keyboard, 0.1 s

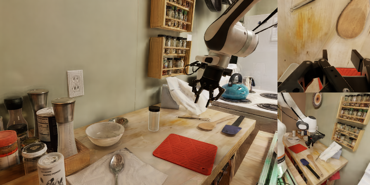R 289 212 722, -23 97 2, 77 19 -60, 47. Camera 336, 1 23 97, 100 -3 0

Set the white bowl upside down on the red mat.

> a8 r1 s3 x1
